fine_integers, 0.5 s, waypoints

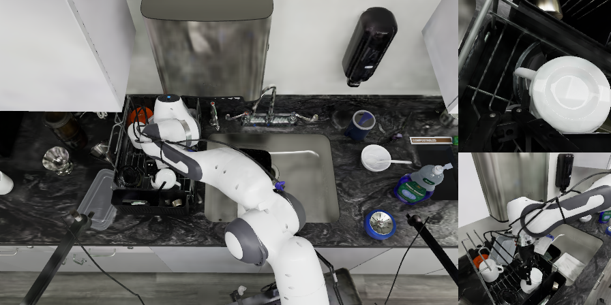R 641 276 136, -34 26 -91, -8 95 30, 78. Camera 95 193 1330, 43 -13 -89, -29 -96 0
64095,27621,13641,1792,-27781,-4085,7767

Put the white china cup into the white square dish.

64439,27145,14465,1814,-27903,-4042,3806
